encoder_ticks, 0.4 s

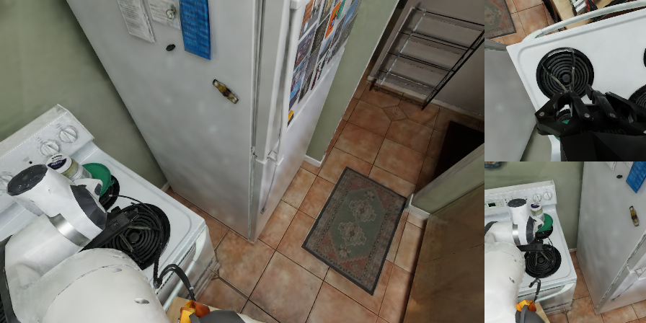R joints 57 -4 5 -123 0 121 4, 241 468 144, 0 0 -100, -85 53 0, 34. Camera 130 35 878, 53 14 -84, 26 -97 0
2701,2007,2110,644,2045,3421,2096,34

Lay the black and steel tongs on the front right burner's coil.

done
